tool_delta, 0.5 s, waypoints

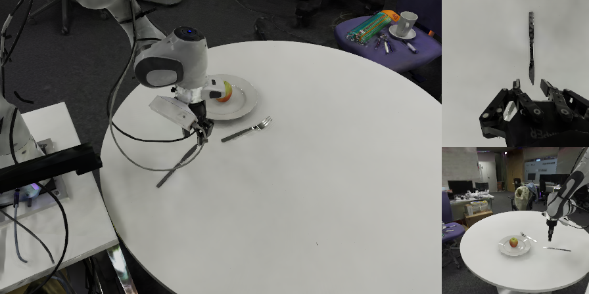R -78 773 758, -1 100 -1, -79 -1 61, 51. Camera 852, 0 73 68, 100 0 0

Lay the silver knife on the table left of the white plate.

R539516492501499493500
